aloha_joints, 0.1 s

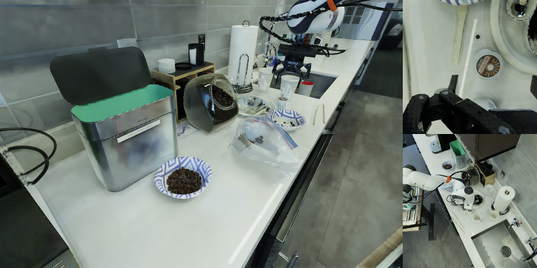R joints -27 29 14 -92 -7 121 45, 663 -171 113, 0 2 -100, 83 55 1, 88. Camera 78 559 412, 74 -38 -55, -45 -89 0
[-0.468, 0.511, 0.251, -1.607, -0.123, 2.119, 0.790, 1.00]

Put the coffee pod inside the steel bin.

[-0.451, 0.528, 0.243, -1.591, -0.151, 2.122, 0.785, 1.00]
